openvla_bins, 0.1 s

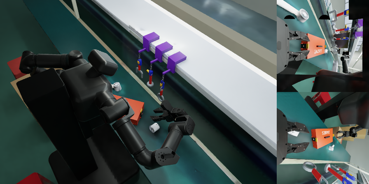R 104 154 1404, -62 10 78, 49 -72 48, 45. L -264 39 1527, 86 48 13, -31 72 -62, 45. Camera 1292, -1 -65 -76

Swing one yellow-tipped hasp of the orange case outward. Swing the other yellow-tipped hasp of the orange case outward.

118 123 138 128 109 130 104 128 128 128 128 128 128 103
